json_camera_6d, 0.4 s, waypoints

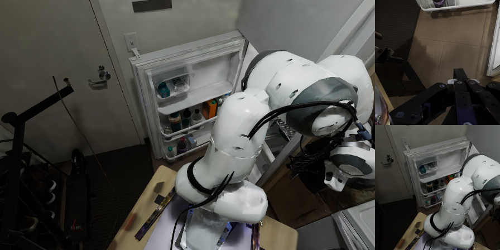R 445 178 845, -44 18 88, 85 -23 47, 0. Camera 950, 0 -60 -80
{"arm": {"position": [0.445, 0.178, 0.845], "rotation": [-0.285, -0.957, 0.056, 0.851, -0.226, 0.474], "gripper": 0.000}}

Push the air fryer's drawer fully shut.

{"arm": {"position": [0.557, 0.179, 0.870], "rotation": [-0.273, -0.931, 0.242, 0.931, -0.193, 0.308], "gripper": 0.000}}
